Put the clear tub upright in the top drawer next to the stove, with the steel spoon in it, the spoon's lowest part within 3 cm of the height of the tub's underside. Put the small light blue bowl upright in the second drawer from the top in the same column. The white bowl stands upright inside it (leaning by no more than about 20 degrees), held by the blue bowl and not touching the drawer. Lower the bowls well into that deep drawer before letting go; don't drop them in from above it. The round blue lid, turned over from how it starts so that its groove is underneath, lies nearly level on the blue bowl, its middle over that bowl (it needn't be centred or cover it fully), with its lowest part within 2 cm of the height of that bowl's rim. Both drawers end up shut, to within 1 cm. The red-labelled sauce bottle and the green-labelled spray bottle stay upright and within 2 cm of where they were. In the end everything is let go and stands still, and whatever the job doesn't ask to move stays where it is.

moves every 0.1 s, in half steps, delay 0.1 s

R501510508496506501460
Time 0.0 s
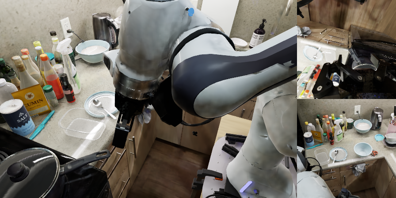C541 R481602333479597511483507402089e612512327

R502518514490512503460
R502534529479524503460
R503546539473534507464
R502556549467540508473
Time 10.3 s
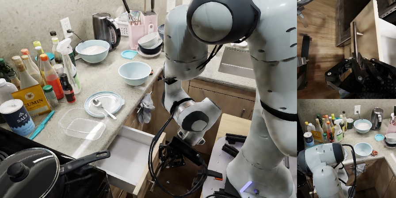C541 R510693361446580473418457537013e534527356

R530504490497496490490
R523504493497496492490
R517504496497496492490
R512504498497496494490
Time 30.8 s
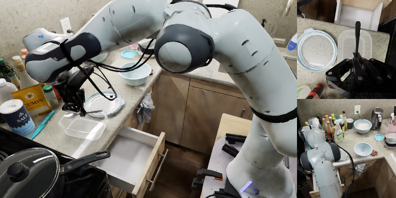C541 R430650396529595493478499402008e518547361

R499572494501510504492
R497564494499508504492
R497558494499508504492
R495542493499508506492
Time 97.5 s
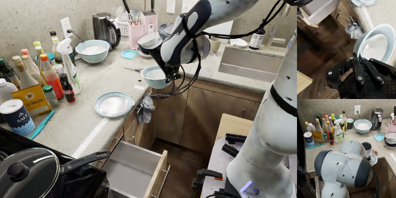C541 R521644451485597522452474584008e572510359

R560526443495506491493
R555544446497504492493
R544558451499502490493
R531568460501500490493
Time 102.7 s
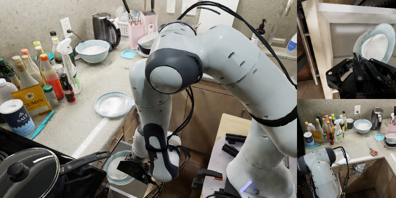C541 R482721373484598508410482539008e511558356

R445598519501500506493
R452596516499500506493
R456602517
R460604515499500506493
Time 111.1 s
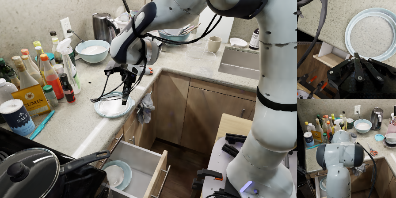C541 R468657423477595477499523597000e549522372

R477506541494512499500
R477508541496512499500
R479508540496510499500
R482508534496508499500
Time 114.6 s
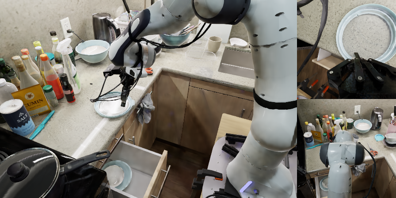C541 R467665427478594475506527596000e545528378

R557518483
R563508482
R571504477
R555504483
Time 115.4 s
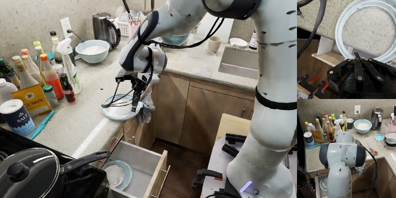C541 R479668422478594475506527596000e549524375

R499456506
R505448509495510511540
R515450508484518518540
R525464509473526523540
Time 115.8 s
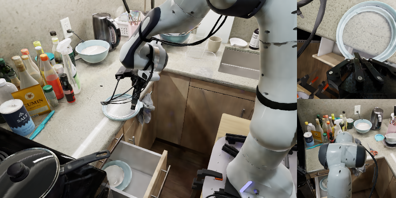C541 R479663423474593475508528596007e551522374

R531480510468528526533
R531492512466530528525
R525496509466530530516
R521498509466530530508
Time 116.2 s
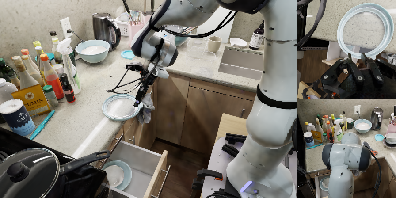C541 R483660424458585467518543588041e556521376

R519502510466530530500
R517504512466530528500
R516506514466530528500
R516508516466530530500
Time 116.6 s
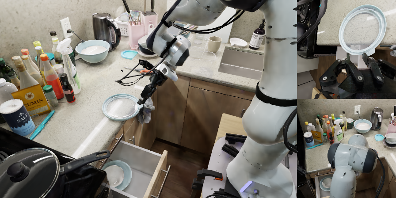C541 R487658425441571462525561576046e561521380

R518508516466530530500
R520508519468532530500
R522508519468532530500
R522508519468532530500
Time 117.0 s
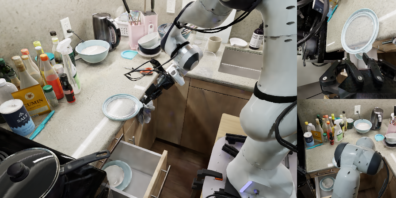C541 R490658426425555463526576559046e564524386

R524508519466532530500
R524510521466532528500
R524514521466532528500
R518520518466532528500
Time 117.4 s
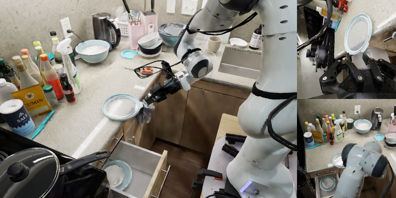C541 R494657428412535469522589539046e568529394

R512528516468532530500
R502540514468534530500
R495546511468532528500
R493542509475524521500
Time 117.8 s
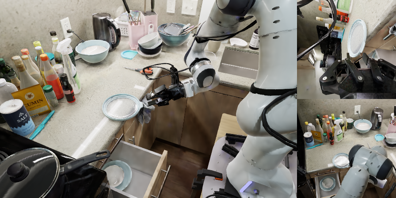C541 R495659430403518481514597520046e571535401

R489538507480518518500
R489532511484516516500
R488528513486516514500
R490530515486514514500
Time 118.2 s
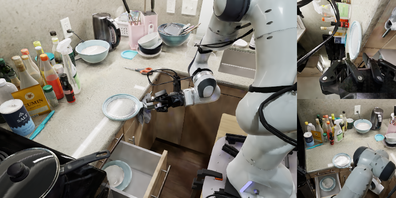C541 R494663429401510488509599510046e572541406

R490532515486514514500
R492534515486514514500
R492532513488512513500
R494526513493508509500
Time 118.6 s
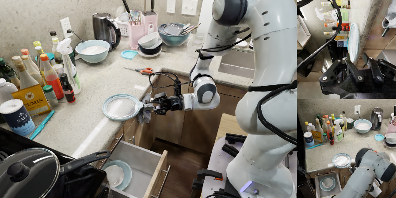C541 R493665429400503495503600501046e573546409

R496522514497504506500
R496516514
R496514514
R497514512
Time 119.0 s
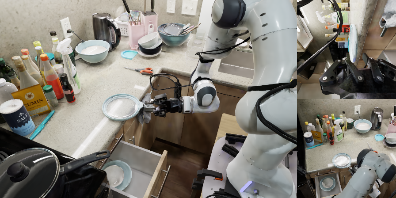C541 R493666430400501497501600500046e574548411

R499514508
R499512504
R500508502
hold
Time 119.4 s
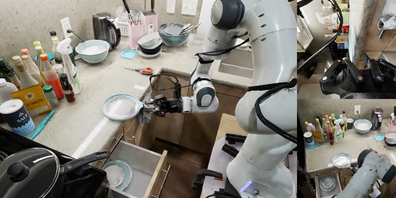C541 R492668431400500497500600500046e574550412

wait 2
R500496498
R502496498
R502496496
R502496496
R502496496
R502496496
R502496496
R502496496
R502496496
R502496496
R502498496
R502498496
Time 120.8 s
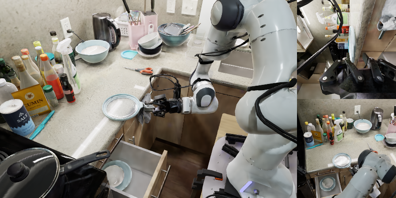C541 R492668431400500497500600500046e574551412

R502500496
hold
hold
hold
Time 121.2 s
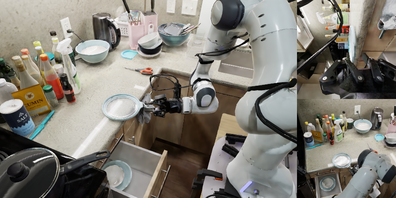C541 R492667431400500497500600500046e574550412

hold
R484502500
R466502500
R452502498
R439504500
R435508506
R434512510
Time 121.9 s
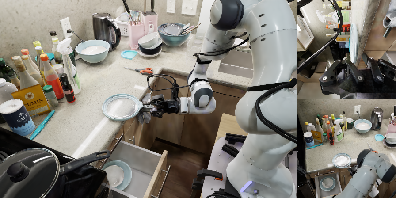C541 R487666429400499496499600500046e572550412

R450512512
R464514514499504496500
R478516515499506496500
R484516516497506496500
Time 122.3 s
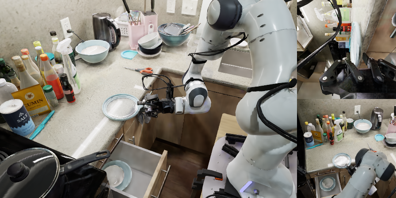C541 R483666428400499495499600501046e570550411

R484514516496504498460
R484514514498504498460
R484512512498504498460
R487512508498502498467
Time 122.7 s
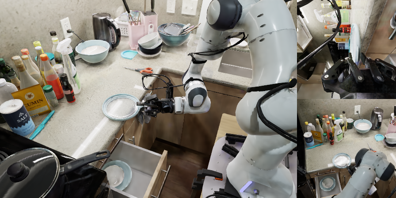C541 R482667430400500497500600501024e570550411

R492510503496500499476
R496506501498500500484
R500486502498500500484
R504466501498500500484
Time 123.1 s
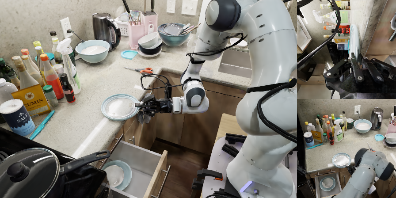C541 R480667430400500497500600500017e569550411

R506432501
R508398499
R511370495
R515354490
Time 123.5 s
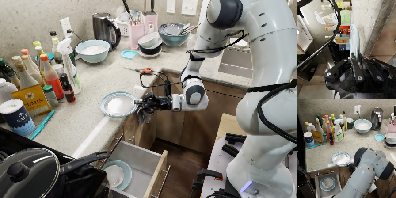C541 R479662432400500497500600499017e569547409

R520366486
R522384483
R523420481547502498490
R521450480591502501490
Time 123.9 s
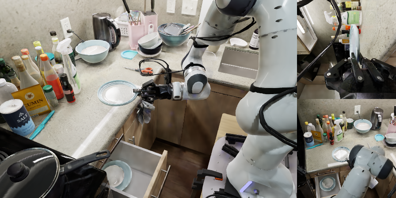C541 R479645433400500496500600501017e570534400

R518472482627502504490
R516486484643502504490
R516490486651502505490
R514488488653502505490
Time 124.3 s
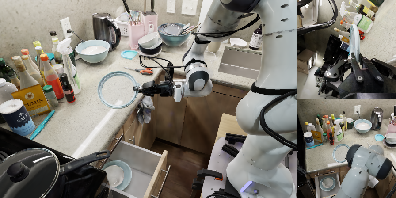C541 R480642432400500496498577564017e571531397

R514486488655502505490
R514482488657502506490
R514480488657500506490
R514478488657500506490
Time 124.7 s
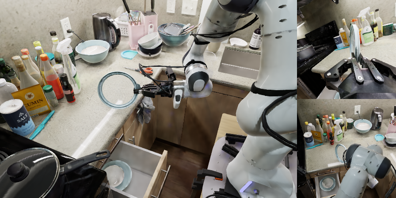C541 R480644432400501497497520598017e569531396

R514474488656500508490
R514474488656500508490
R514472488656500510490
R514472488656500510490
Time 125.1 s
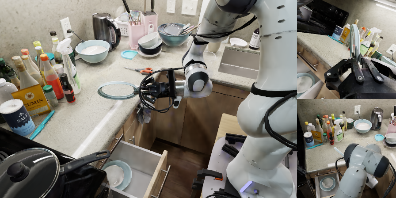C541 R480644432400502497496445583017e567530395

R516472488656498510490
R516474488658500510490
R516494488612500508490
R514514488568500507490
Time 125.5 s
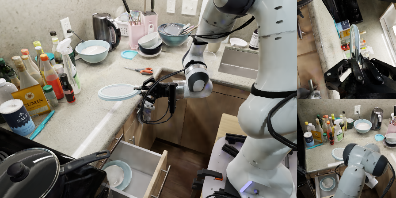C541 R480644432400502496497403522017e566531395

R514542488533502506490
R511564491517502506490
R509564495511502507490
R506562501507500507490
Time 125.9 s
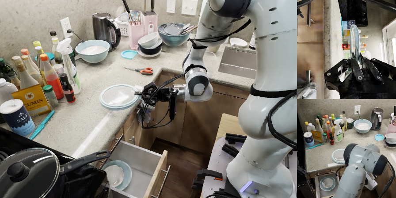C541 R481652430400503497496400503017e564535399

R505554505507500507490
R503542506507500507490
R503532504507500507490
R504524502507500507490
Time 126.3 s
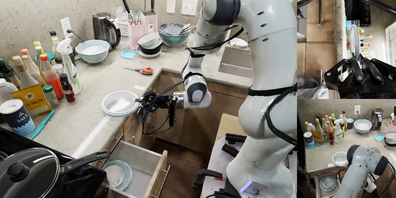C541 R481660430400503497497400503017e562542404

R506518503507500507490
R506508503507500507490
R506504503505500507490
R506504503505500507490
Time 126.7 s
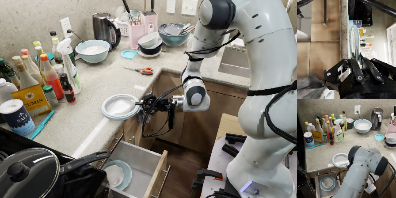C541 R481665430400503497497400503017e562546407

R506504501505500507490
R508508501507500507490
R508510499505500505490
R510508499505500505490
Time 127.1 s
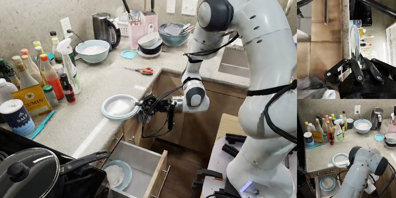C541 R480666430400502497498400503017e561548408

R510506499
R512504500506500503529
R512504500504500501529
R512504500504500501527
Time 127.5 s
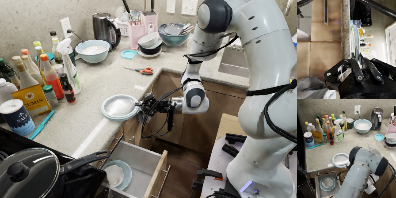C541 R481667431400501498499400502026e561550408

R508500499504500502519
R504494499504498502511
R500492498
R498492498
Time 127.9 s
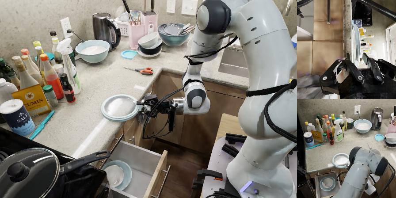C541 R482668431400501498499400501045e561550409

R499494496
R501496496
R502496496
R502496498
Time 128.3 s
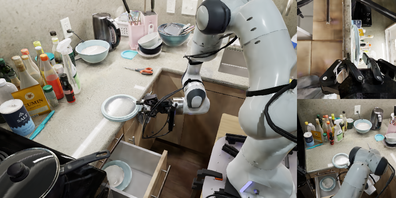C541 R482667431400500497500400500045e560550408

R502496498
R502496498
R502496498
R502496500
R502496500
hold
